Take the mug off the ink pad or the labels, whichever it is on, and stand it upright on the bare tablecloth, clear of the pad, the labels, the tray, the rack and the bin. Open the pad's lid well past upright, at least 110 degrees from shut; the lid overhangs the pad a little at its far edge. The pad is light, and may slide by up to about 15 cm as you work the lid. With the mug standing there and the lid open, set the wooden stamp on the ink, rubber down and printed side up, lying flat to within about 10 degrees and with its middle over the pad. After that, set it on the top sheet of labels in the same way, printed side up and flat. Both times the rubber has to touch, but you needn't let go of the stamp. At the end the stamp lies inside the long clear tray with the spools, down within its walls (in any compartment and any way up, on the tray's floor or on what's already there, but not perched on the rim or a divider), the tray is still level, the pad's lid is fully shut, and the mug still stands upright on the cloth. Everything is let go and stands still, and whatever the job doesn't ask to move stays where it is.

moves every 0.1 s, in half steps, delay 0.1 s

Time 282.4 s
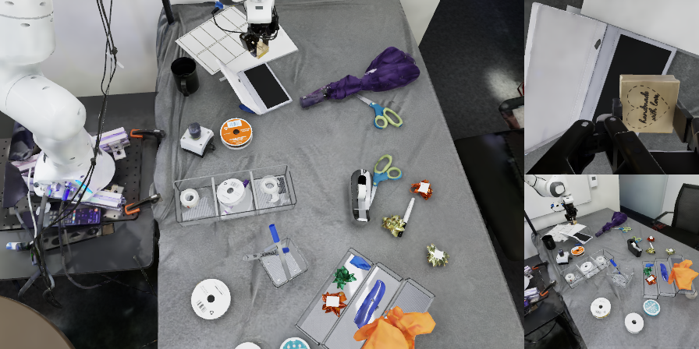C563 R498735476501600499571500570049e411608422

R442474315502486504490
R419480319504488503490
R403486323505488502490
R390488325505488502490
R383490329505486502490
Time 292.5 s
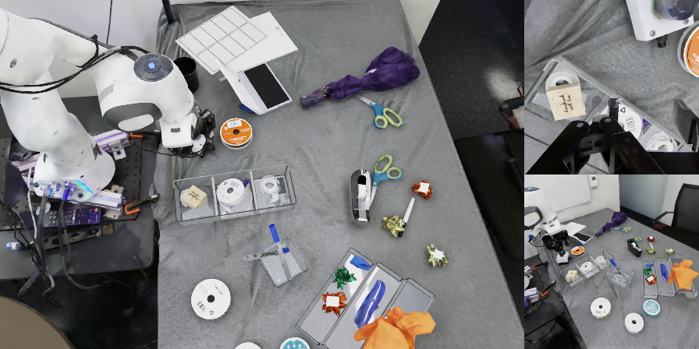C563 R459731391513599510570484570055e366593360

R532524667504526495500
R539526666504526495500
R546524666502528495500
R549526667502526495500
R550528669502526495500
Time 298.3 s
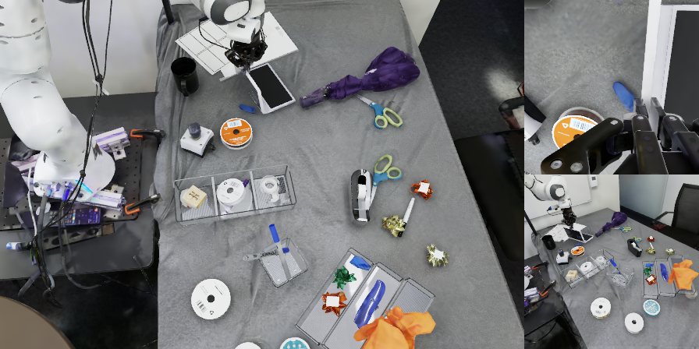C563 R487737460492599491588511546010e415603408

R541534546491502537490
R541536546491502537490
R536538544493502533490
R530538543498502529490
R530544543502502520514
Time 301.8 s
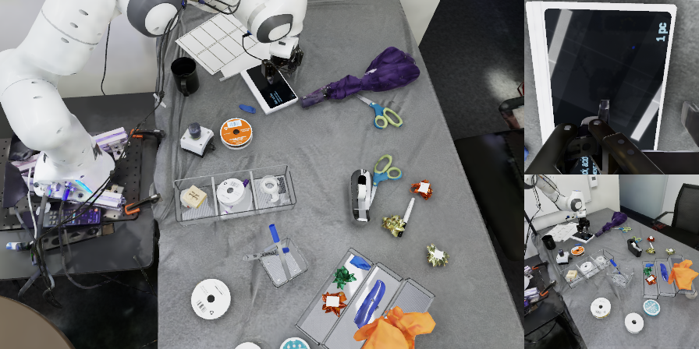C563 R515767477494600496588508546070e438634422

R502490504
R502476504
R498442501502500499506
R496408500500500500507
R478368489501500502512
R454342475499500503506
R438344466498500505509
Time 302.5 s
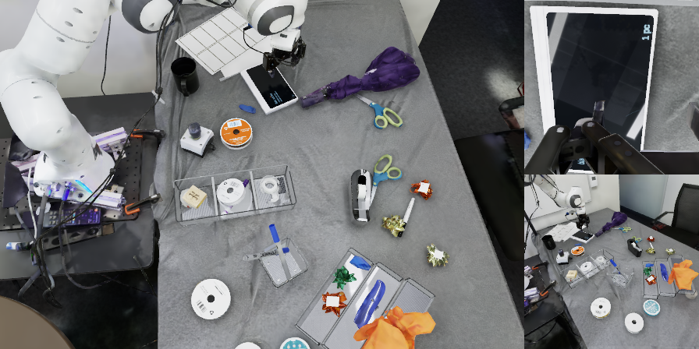C563 R516758478496600497588505546081e436630421

R426356461
R430392463498500505506
R439424467498500505500
R452456474499502507500
R462474480499502507500
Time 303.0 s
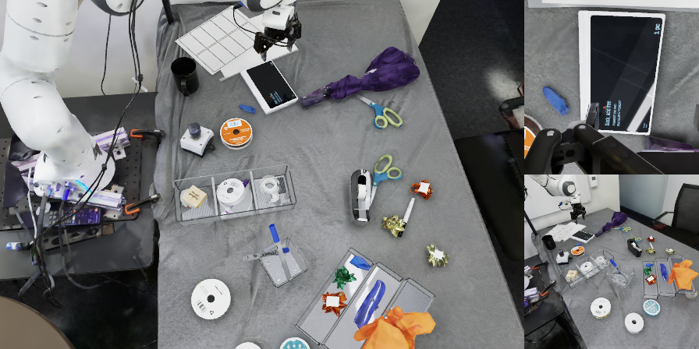C563 R510737475496600497588505547088e427615415

R471484484499502507500
R475486488501502506500
R477484492
R480482493
R483480494
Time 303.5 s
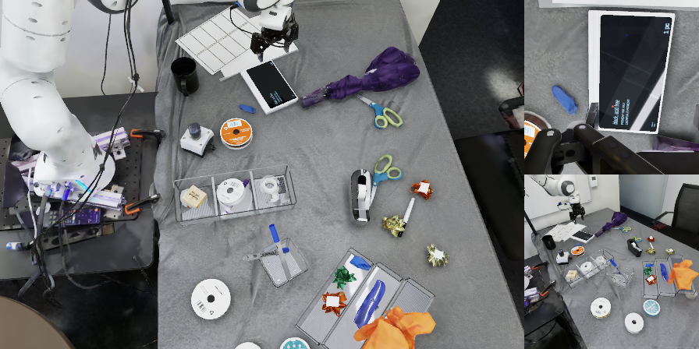C563 R508737473495600496588506547088e426613415

R487484493
R493490495
R496498497
hold
R502506499
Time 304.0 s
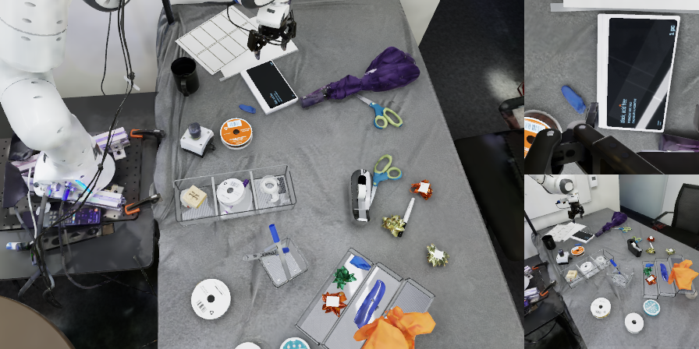C563 R506734472494600497588507546088e424611413

R503504501
R504504503
R505502504
R503502505
R503502505
R503502505
R503502505
R503502505
R505502504
R505502504
R505502504
R505502504
R505502504
R505502502
R505502502
hold
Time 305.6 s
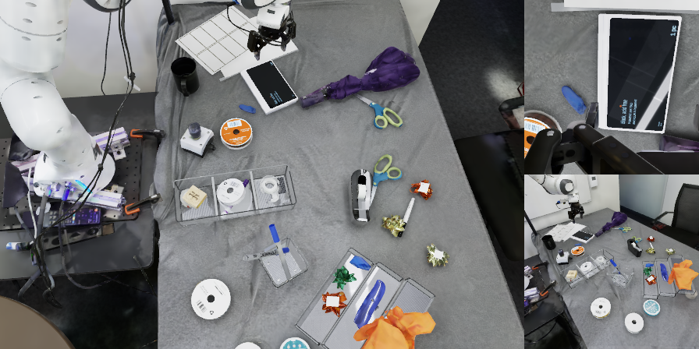C563 R506734472493600497588507546088e424612413

hold
hold
hold
hold
hold
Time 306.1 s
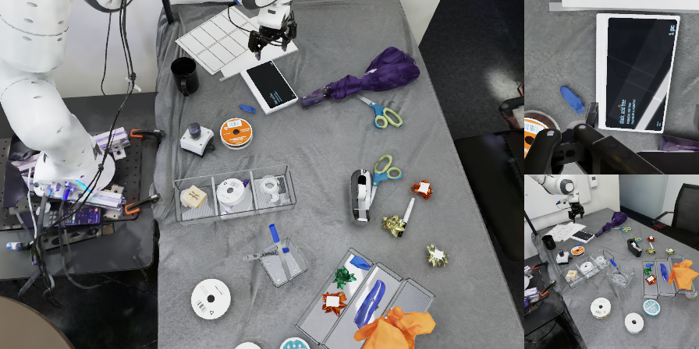C563 R506735473493600497588507546088e425612414

hold
hold
hold
hold
hold
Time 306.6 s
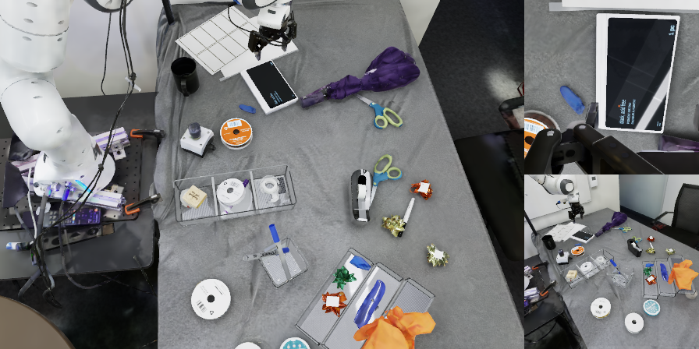C563 R506735473493600497588507546088e425612414

hold
hold
hold
hold
hold
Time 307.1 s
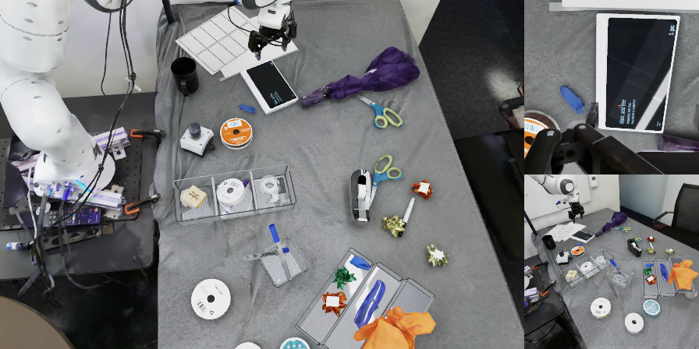C563 R506735473493600497588507546088e425612414

done
